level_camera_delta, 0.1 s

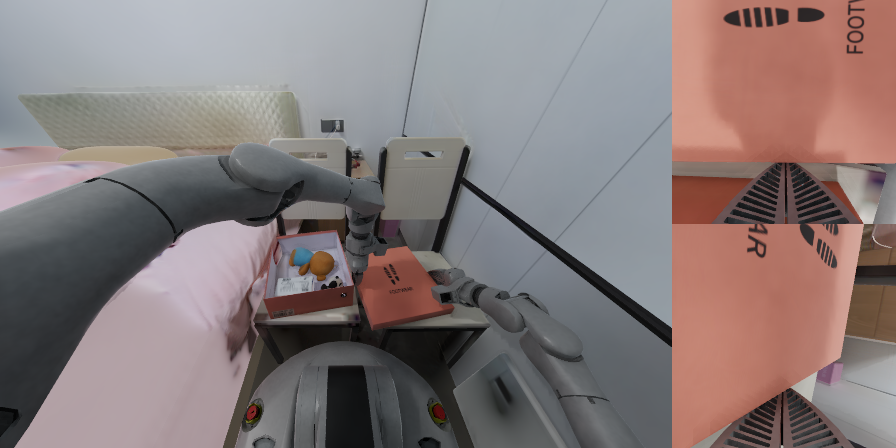R 384 618 498, -9 58 81, -23 -80 55, 0. L 73 609 445, -1 100 -3, 21 -3 -98, 0. Base. Camera 653, 0 59 81, 100 0 0

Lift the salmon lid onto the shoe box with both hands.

R494504494501500504500 L500499502500503499500 B500500500
